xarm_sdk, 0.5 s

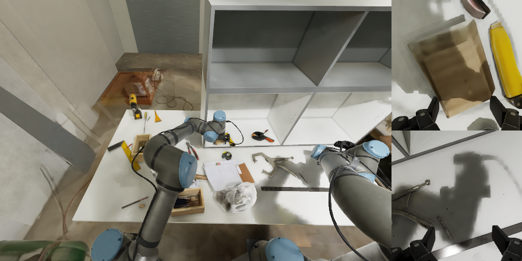R 432 -748 160, 33 -8 -94, -24 -97 0, 88. L 670 -157 39, 14 -14 -98, -3 -99 14, 79. Camera -88 1 966, 69 2 -73, 4 -100 1
right.set_servo_cartesian([432.2, -748.0, 160.4, 179.9, -19.7, -14.1])
right.set_gripper_position(849)
left.set_servo_cartesian([670.2, -157.3, 39.4, 172.1, -8.0, -0.3])
left.set_gripper_position(767)

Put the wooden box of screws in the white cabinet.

right.set_servo_cartesian([432.1, -748.2, 160.3, 180.0, -19.7, -14.2])
right.set_gripper_position(846)
left.set_servo_cartesian([669.3, -157.2, 35.9, 172.6, -8.1, -0.4])
left.set_gripper_position(850)
